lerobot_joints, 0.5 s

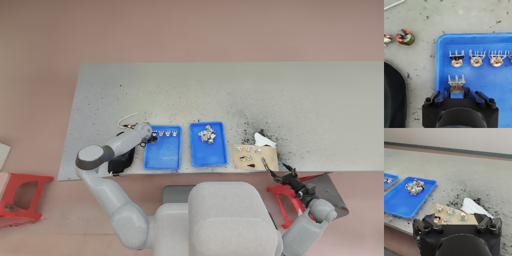R joints 84 -75 -85 115 4 -29 -79, 294 -455 236, 76 30 -57, 36 -93 -1, 89. L joints -19 -46 90 -75 -128 36 -30, 524 298 34, 17 0 -99, -2 -100 0, 27. Camera 58 30 1336, 40 -1 -92, -1 -100 0
{"right_j1.pos": 83.9, "right_j2.pos": -74.5, "right_j3.pos": -85.2, "right_j4.pos": 115.4, "right_j5.pos": 4.0, "right_j6.pos": -29.2, "right_j7.pos": -79.2, "right_grip.pos": 100, "left_j1.pos": -19.5, "left_j2.pos": -45.6, "left_j3.pos": 90.4, "left_j4.pos": -74.7, "left_j5.pos": -128.0, "left_j6.pos": 36.2, "left_j7.pos": -30.0, "left_grip.pos": 30}

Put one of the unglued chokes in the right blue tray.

{"right_j1.pos": 83.9, "right_j2.pos": -74.5, "right_j3.pos": -85.2, "right_j4.pos": 115.4, "right_j5.pos": 4.0, "right_j6.pos": -29.2, "right_j7.pos": -79.2, "right_grip.pos": 100, "left_j1.pos": -26.1, "left_j2.pos": -44.9, "left_j3.pos": 95.1, "left_j4.pos": -78.5, "left_j5.pos": -132.0, "left_j6.pos": 36.3, "left_j7.pos": -30.8, "left_grip.pos": 0}
